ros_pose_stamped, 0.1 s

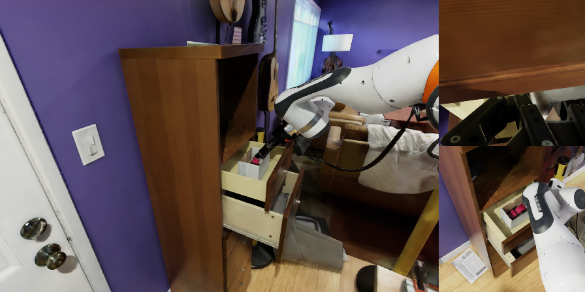R 641 -329 -55, 62 10 -78, -2 99 11, 29. Camera 321 423 385, 52 -73 -44, -83 -56 -3
pose: {position: {x: 0.6407, y: -0.3294, z: -0.0549}, orientation: {x: 0.007, y: 0.942, z: 0.057, w: 0.330}}
gripper: {position: 0.0286}

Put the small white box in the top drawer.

pose: {position: {x: 0.6181, y: -0.3296, z: -0.0148}, orientation: {x: 0.007, y: 0.942, z: 0.057, w: 0.330}}
gripper: {position: 0.0280}
